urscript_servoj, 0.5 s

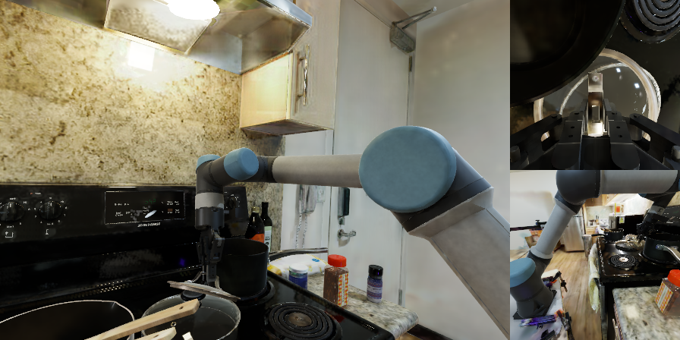R joints -170 -50 51 -73 -80 104, 644 294 82, -32 12 -94, -94 7 33, 16. Camera 75 600 332, 80 -60 1, -60 -80 5
servoj([-2.9661, -0.8720, 0.8905, -1.2784, -1.3936, 1.8069])
rq_move(206)

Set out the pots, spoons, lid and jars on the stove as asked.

servoj([-2.8121, -0.9460, 0.8152, -1.2824, -1.6726, 1.8659])
rq_move(254)
